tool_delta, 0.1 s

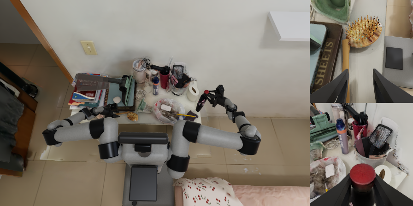R 346 961 580, -69 31 66, 69 1 72, 29. L -253 1164 520, 71 70 10, 13 1 -99, 33. Camera 1235, 1 88 47, 100 -1 0

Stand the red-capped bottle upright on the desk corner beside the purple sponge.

R490501504500501499471 L500500500500500500501
